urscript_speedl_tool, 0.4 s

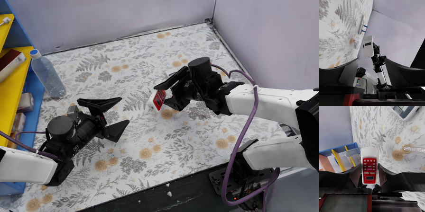R 8 591 466, -57 57 58, 44 82 -37, 55. L -121 569 380, 54 17 83, -18 -94 30, 83. Camera 702, 0 82 57, 100 0 0

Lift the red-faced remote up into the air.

speedl(in_tool([-0.090, -0.015, 0.026, 0.30, -0.11, 0.16]), a=5) # right
rq_move(134) # right
speedl(in_tool([-0.002, -0.001, 0.008, 0.00, 0.00, 0.00]), a=5) # left
rq_move(0) # left
